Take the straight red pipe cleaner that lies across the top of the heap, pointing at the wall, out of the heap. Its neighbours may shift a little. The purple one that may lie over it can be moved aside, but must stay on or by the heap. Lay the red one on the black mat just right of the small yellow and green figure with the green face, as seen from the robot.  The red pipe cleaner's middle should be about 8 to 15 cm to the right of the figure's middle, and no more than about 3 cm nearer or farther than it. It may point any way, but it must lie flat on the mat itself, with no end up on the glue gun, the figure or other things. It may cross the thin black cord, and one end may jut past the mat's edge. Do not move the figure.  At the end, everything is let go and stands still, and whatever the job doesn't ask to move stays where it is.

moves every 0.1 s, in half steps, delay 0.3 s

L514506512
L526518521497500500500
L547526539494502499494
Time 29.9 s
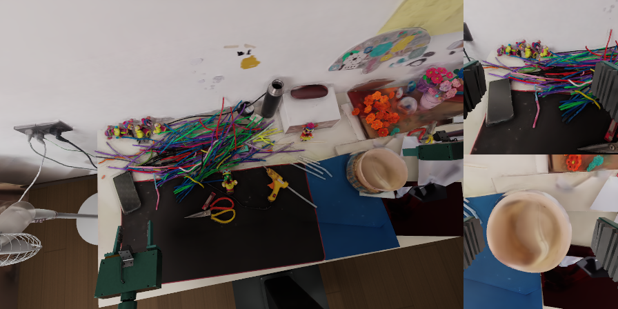C574 R653680306494596526599503513080e683658247 L429678249485536592599498516080e452658111

L567534555494504499494e528534557
L583540570494504499491e536536571
L592546578496504501493
L595544579496504501491
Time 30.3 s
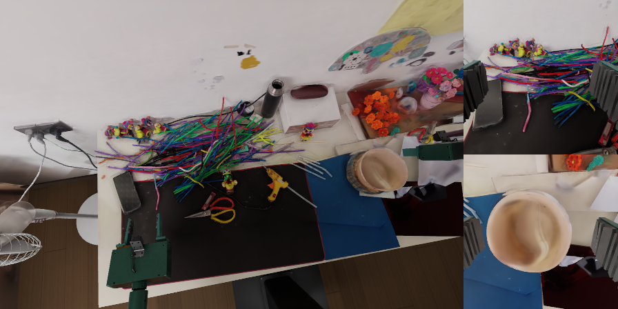C574 R653680305494596526599503513080e683658247 L437681256487537592599499515076e457663118

L596544580494504499493e538524584
L594544581493504498492e525520586
L593544580493506500493
L592544578494504499491
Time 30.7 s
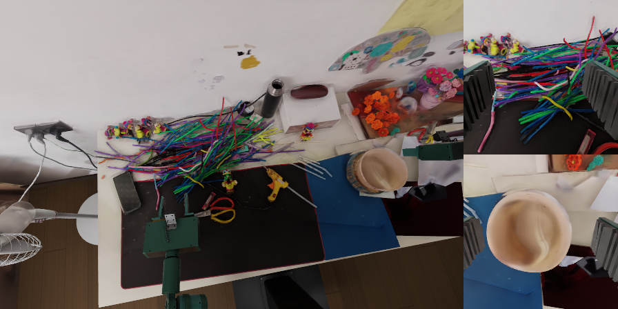C574 R653680306494596526599503513080e683658247 L458691273490541591599499512065e468669135

L596544580494504499493
L594546581494504499491e513502596
L593546583496504501493e497500602
L573552580495506504492
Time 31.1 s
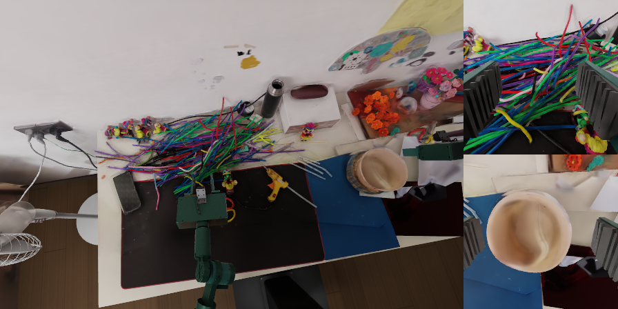C574 R653680306494596526599503513080e683658247 L478700291493545589600500508055e476671154

L564552577496504501494
L550550573497502500493
L539550568496504501494e483476600
L525538546497502502495e478480577
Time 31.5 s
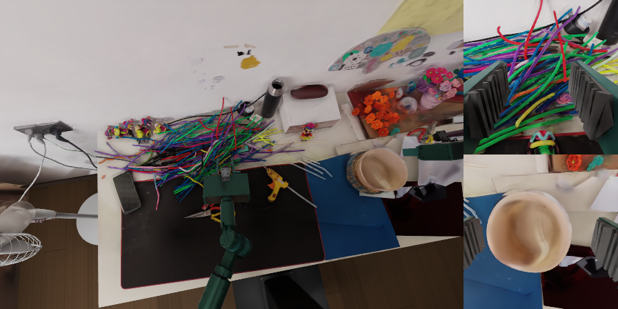C574 R653680306494596526599503513080e683658247 L496711309496548588600500505044e478670176

L506524528
L504510512
L502506499
L501506494
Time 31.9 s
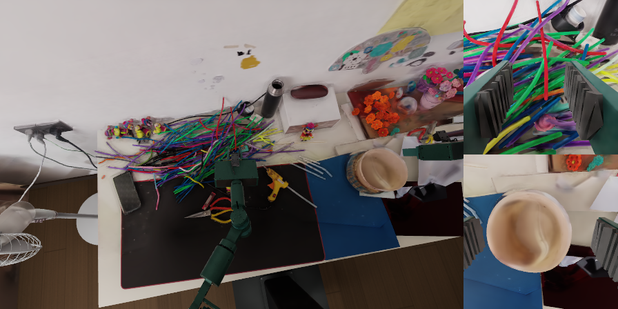C574 R653680306494596526599503513080e683658247 L504719322497549587600500504037e478665194

L499506496
L499508496
L501508494
L502504496
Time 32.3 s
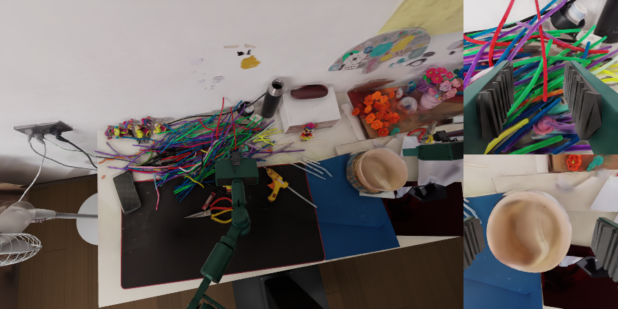C574 R653680306494596526599503513080e683658247 L504720323497549587600501504037e478664196

hold
L501516504497502500492
L503528510497504500492
L507538512497506500484
L508544517496506501486
L504534515496504501492
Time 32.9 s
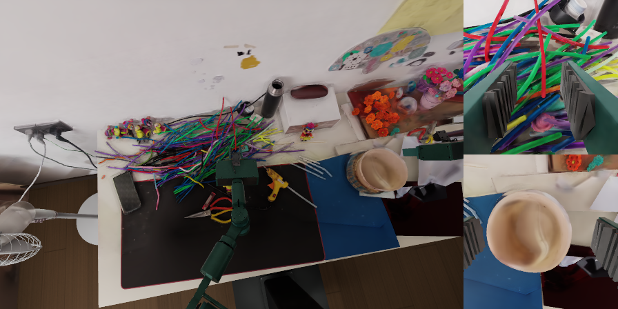C574 R653680306494596526599503513080e683658247 L504723323498550586600500503031e478664198

L502518513
L500516510
L500512510
L502506506501502502490
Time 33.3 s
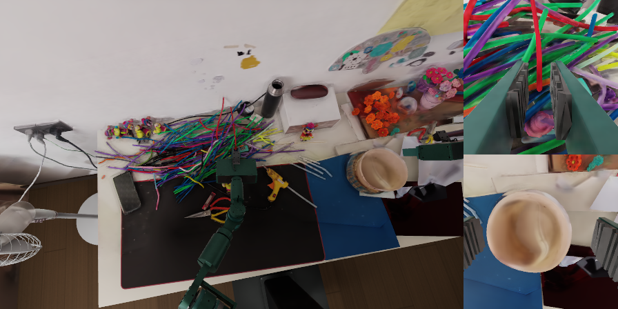C574 R653680306494596526599503513080e683658247 L506731326501553585600499500016e477660205

L501500502501502502490
hold
hold
hold
